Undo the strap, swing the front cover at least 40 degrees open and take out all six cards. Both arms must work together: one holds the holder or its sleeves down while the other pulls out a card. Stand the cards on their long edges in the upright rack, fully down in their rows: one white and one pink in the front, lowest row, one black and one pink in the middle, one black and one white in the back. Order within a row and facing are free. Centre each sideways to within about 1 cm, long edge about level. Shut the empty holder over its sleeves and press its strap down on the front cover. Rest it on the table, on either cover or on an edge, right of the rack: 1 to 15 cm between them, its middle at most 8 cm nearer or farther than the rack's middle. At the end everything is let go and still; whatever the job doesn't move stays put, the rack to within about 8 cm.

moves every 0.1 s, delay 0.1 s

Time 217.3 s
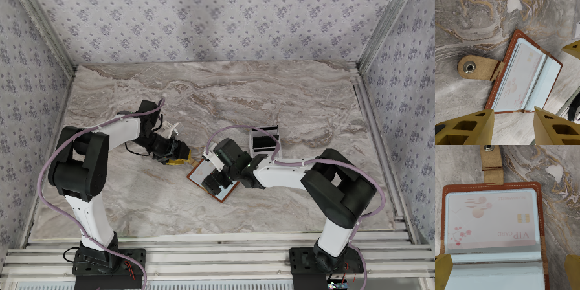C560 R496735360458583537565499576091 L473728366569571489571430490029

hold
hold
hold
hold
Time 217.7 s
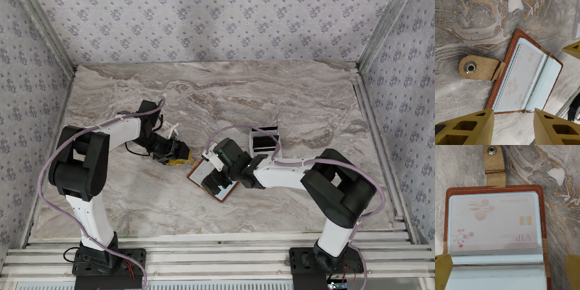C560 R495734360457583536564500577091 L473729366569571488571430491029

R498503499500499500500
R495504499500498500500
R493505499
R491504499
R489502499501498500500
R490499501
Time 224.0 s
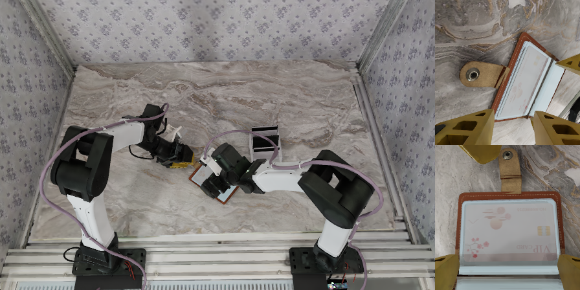C560 R493736357454581536562500579079 L476731365570571489571430492029

hold
R502500500499499498514 L498494499
R504500500497498497511 L496490498
R504499501497498497505 L495488498501499501500
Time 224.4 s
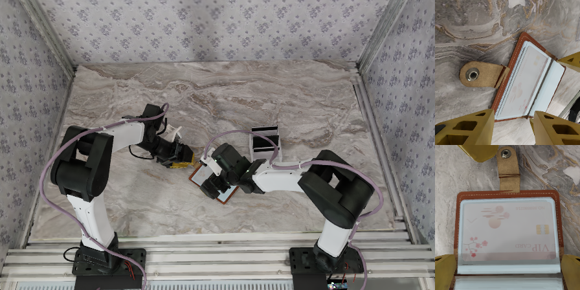C560 R494736357455582536562500578088 L476731365570571489571430492029

R503496502497497496500 L496488499
R502493504496497496500 L496488499
R497495504497496497500 L496488499
R494499502498496498500 L496488499
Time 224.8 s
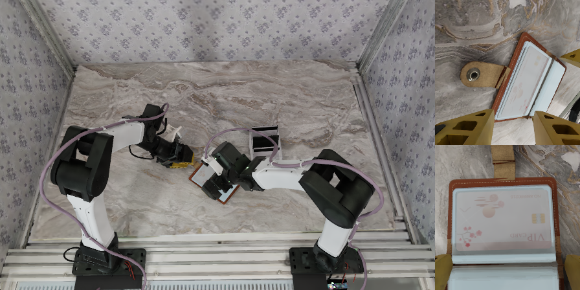C560 R496736357460585533563500578091 L476732365569571489571430492029

R492503500498496499500 L496488498
R492506499498496499500 L496488499
R491507499498496499500 L497489498
R492508500498497499500 L497494498
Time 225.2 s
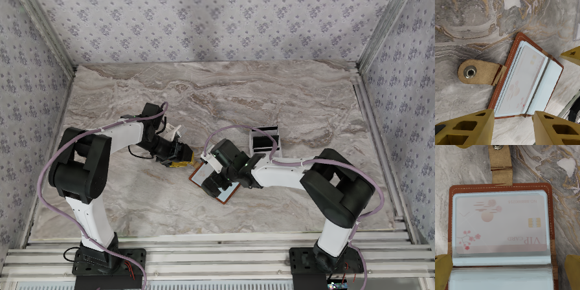C560 R495735358460586533563499578091 L475729365569571490571430491029

R493509499498497499500 L498499498
R493508499498497499500
R493507498498496499500
R493507498498496499500
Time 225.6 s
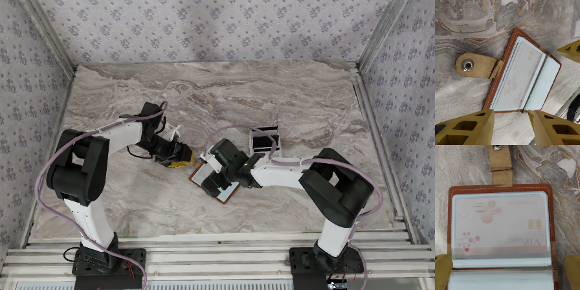C560 R495735358460586533563499578091 L475728364569572490571430491029

R493507498498496499500
R494506498498497499500
R496504497499497500500
R497501497
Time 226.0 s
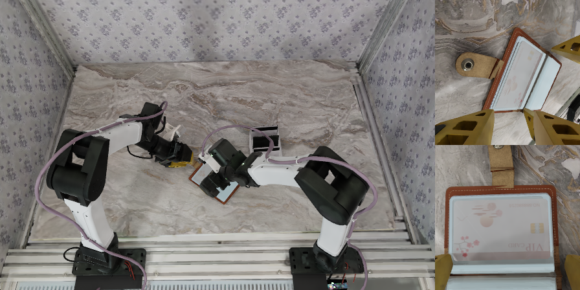C560 R494737358461586532562499578091 L475728364569572490571430491029

R498500498
hold
hold
hold
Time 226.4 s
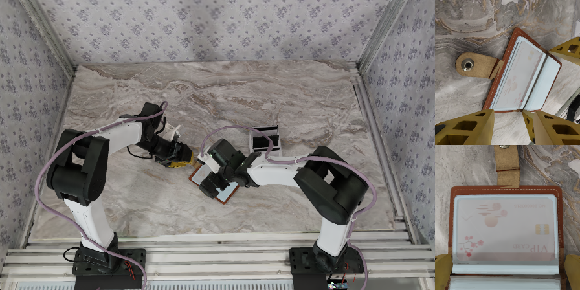C560 R494737358460586531561500579091 L475728364569572490571430491029

hold
R498503500
R497505500
R496507501
R496507503
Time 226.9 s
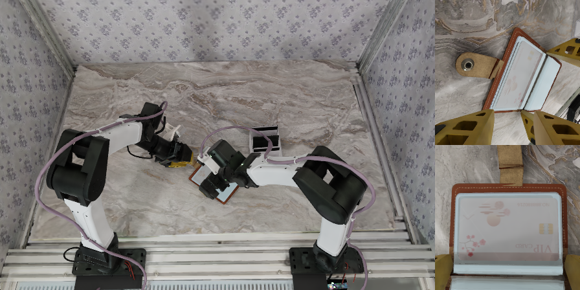C560 R493738357461587530560500580091 L475728364569572490571430491029

R496504505
R496500505
R498500504
R498500503
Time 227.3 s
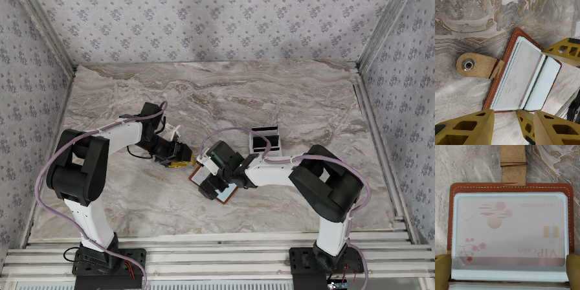C560 R493740357460587529560500580091 L475728364569572490571430492029

R498500503
R498500503
R498500503
R499500503
R500500502
hold
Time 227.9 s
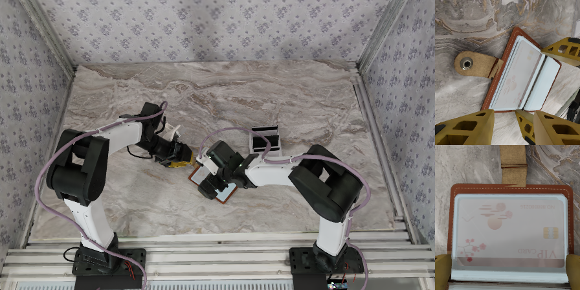C560 R492739358459586530560500580091 L475728364569572490571430492029

hold
hold
R501501500500501500495
R501501500500501500495
R501501500500501500494
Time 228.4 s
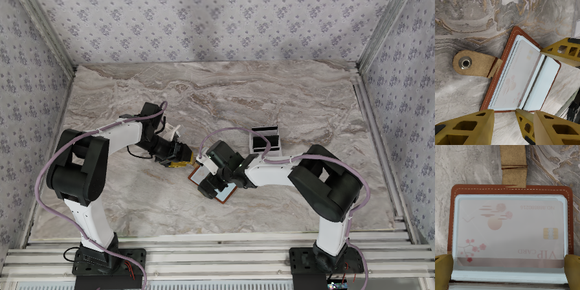C560 R492739358459586530560500580089 L475728364569572490571430492029

R501501499499501499494
R502501499499500499494
R502501499499500499494
R502501499499500499495
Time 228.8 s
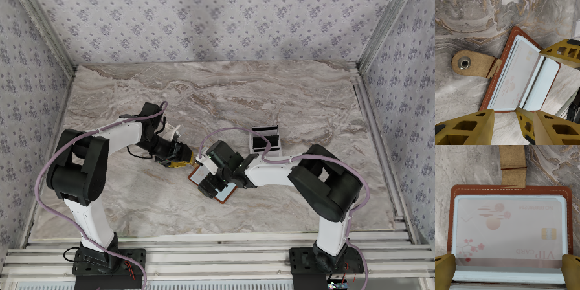C560 R492739358459586530560500580084 L475728364569572490571430492029

R502501499499500499507
hold
hold
hold
